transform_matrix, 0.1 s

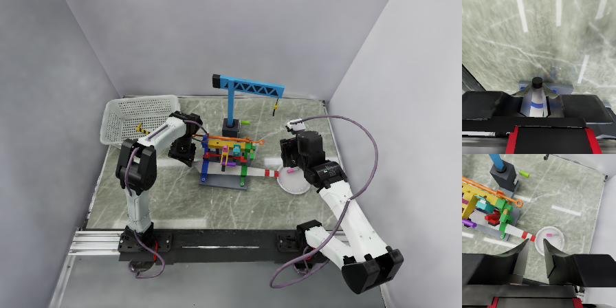R 277 -230 227, 77 17 -61, 26 -96 7, 32. L 321 158 71, -9 22 -97, 98 -12 -12, 22. Camera -150 -2 952, 50 -2 -86, 0 -100 2
right matrix: 0.576 0.262 0.774 0.277 0.213 -0.963 0.168 -0.230 0.789 0.068 -0.610 0.227; gripper: 0.032
left matrix: 0.147 0.985 -0.095 0.321 0.968 -0.124 0.219 0.158 0.203 -0.124 -0.971 0.071; gripper: 0.022

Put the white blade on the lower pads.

right matrix: 0.665 0.089 0.742 0.275 0.086 -0.995 0.042 -0.213 0.742 0.036 -0.669 0.231
left matrix: 0.144 0.982 -0.121 0.316 0.967 -0.114 0.227 0.161 0.209 -0.150 -0.966 0.068; gripper: 0.000
